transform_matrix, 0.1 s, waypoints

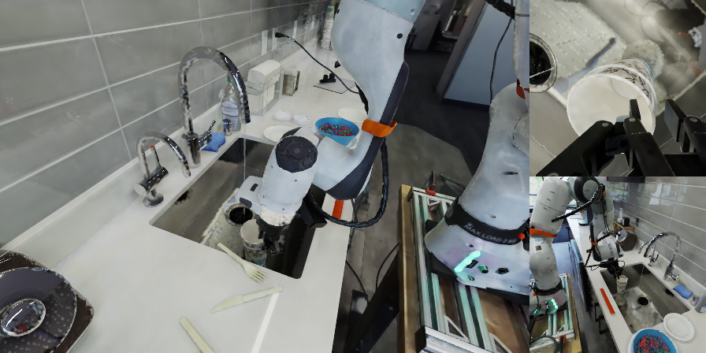R 447 137 139, 20 -18 -96, -64 72 -27, 30. Camera 302 552 685, 28 -75 -60, -92 -39 6
matrix: -0.739 -0.645 0.196 0.447 -0.673 0.716 -0.185 0.137 -0.022 -0.269 -0.963 0.139; gripper: 0.030

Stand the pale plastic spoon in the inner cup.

matrix: -0.736 -0.651 0.187 0.444 -0.677 0.714 -0.177 0.142 -0.019 -0.257 -0.966 0.174; gripper: 0.036
